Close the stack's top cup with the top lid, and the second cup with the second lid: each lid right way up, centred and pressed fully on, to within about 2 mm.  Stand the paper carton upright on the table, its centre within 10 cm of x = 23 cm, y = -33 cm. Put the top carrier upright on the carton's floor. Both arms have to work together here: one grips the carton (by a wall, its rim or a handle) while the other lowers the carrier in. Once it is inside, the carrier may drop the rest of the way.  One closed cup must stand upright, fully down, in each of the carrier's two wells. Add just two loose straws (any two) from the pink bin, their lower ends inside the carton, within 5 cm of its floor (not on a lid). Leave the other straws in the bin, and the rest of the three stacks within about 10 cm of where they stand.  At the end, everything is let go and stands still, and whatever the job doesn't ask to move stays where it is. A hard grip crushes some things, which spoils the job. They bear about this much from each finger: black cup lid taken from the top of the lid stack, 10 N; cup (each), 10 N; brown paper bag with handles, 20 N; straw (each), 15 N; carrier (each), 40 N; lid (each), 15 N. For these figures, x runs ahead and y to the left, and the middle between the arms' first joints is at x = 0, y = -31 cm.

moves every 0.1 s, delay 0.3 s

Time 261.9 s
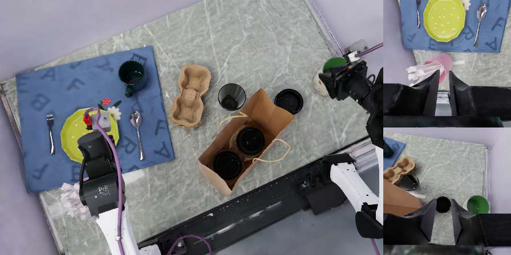C577 R583740340450544575584501555030 L435757286468581549595523523020

L494502501504502503500
L494501502504502503500
L495503501504502503500
L496503500504502502500
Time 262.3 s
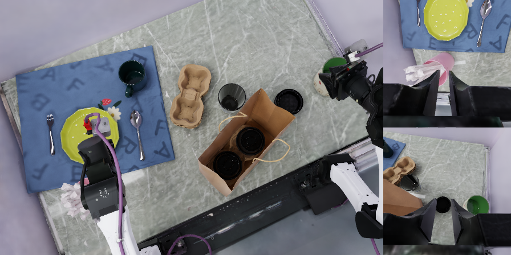C577 R583740340450544575584501555030 L434762284467581549594524524020

L497501501504502502500
L497497502504502502500
L498495504504502502500
L498495503503502502500
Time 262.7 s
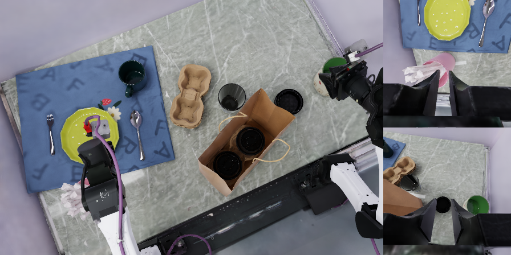C577 R583740340450544575584501555030 L433765283466580549594525524020

L499495503503502502500
L499496502503502501500
L499496502502502501500
L499497501
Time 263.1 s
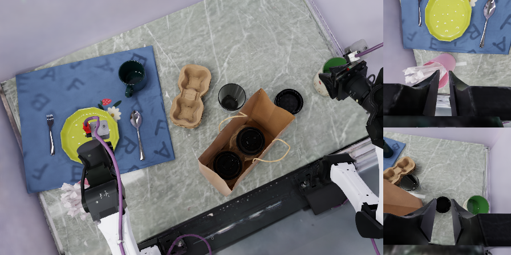C577 R583740340450544575584501555030 L432765283465580549594526524020

hold
hold
hold
L499507496501500500500
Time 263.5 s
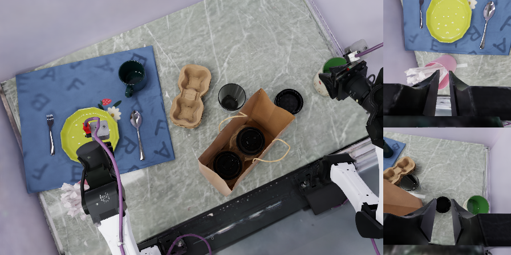C577 R583740340450544575584501555030 L432764284465578551594526524020

L499513493
L498518490502500501500
L499513493
L498510497
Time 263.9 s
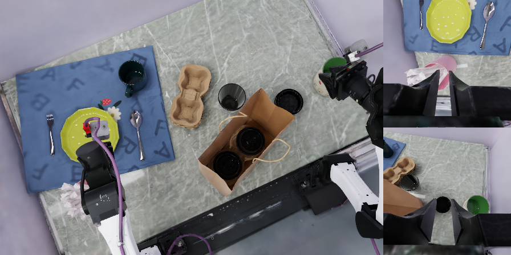C577 R583740340450544575584501555030 L432764284465578552594526523020

L498508500
L497509500
L498510499
L498509499
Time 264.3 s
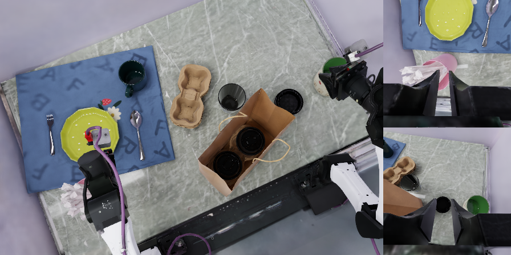C577 R583740340450544575584501555030 L431769280465577553593527524020

L498509499
L499507499
L499505500
L500502501
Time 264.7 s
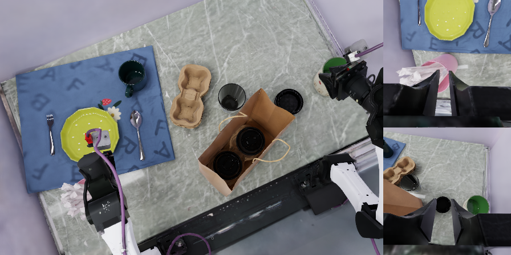C577 R583740340450544575584501555030 L431772280465577553593527524020

hold
hold
hold
hold
